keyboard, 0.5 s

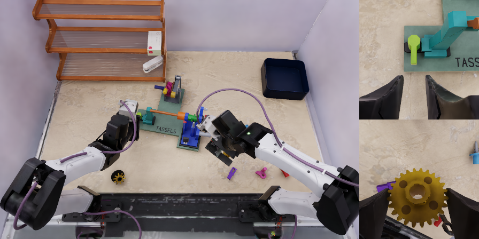R 193 860 358, -9 92 39, 60 -26 76, 76. L -168 893 467, 18 51 84, 98 -1 -21, 31. Camera 966, 1 88 48, 100 -1 0

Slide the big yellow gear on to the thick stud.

R> a34 f20 w32 i22 q3 l32 x41
